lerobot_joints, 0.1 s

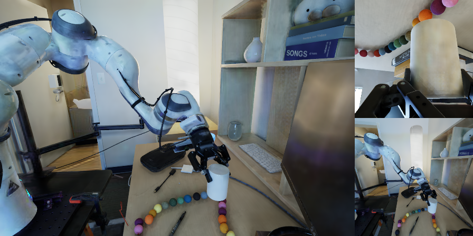R joints 76 57 -58 -116 -8 143 104, 600 68 123, 25 -72 -64, 93 36 -4, 66. Camera 452 -386 456, 5 96 -28, 100 -6 -3
{"j1.pos": 76.0, "j2.pos": 57.0, "j3.pos": -57.5, "j4.pos": -115.9, "j5.pos": -8.0, "j6.pos": 143.1, "j7.pos": 103.9, "grip.pos": 75}

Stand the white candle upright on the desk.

{"j1.pos": 76.2, "j2.pos": 56.2, "j3.pos": -59.0, "j4.pos": -116.9, "j5.pos": -5.3, "j6.pos": 137.7, "j7.pos": 108.1, "grip.pos": 29}
